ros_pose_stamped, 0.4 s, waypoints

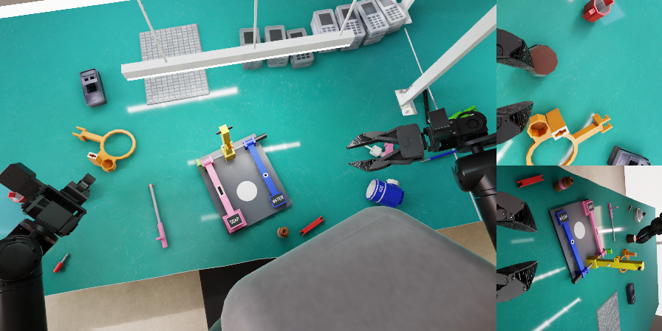R 335 -265 150, 13 84 -53, 99 -16 0, 40. L 423 482 76, 49 23 -84, 57 -82 11, 43. Camera 168 51 861, 27 -6 -96, -21 -98 0
right_pose: {position: {x: 0.3348, y: -0.2648, z: 0.1498}, orientation: {x: -0.667, y: -0.565, z: -0.369, w: 0.316}}
right_gripper: {position: 0.0401}
left_pose: {position: {x: 0.4226, y: 0.4820, z: 0.0757}, orientation: {x: -0.911, y: -0.301, z: -0.278, w: 0.034}}
left_gripper: {position: 0.0433}

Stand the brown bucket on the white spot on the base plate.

right_pose: {position: {x: 0.3346, y: -0.2647, z: 0.1500}, orientation: {x: -0.667, y: -0.565, z: -0.369, w: 0.317}}
right_gripper: {position: 0.0399}
left_pose: {position: {x: 0.3960, y: 0.5111, z: 0.0640}, orientation: {x: -0.926, y: -0.264, z: -0.258, w: 0.079}}
left_gripper: {position: 0.0443}
